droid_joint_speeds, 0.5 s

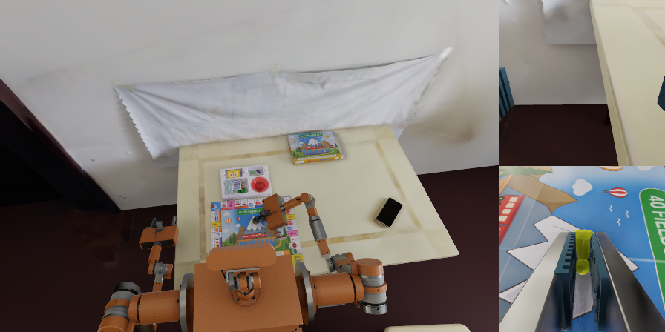R joints 123 -84 -100 -64 66 93 -84, 435 -67 20, -7 82 -56, 100 9 0, 8. L joints -65 -90 103 -129 21 38 -18, 462 389 74, 92 0 -39, 1 -100 2, 88. Camera -147 -15 1348, 57 -3 -82, -9 -100 -3

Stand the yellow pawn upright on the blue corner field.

[0.06, -0.02, -0.08, -0.18, -0.07, -0.01, -0.09, 0.95, 0.00, 0.00, 0.00, 0.00, 0.00, 0.00, 0.00, 0.00]
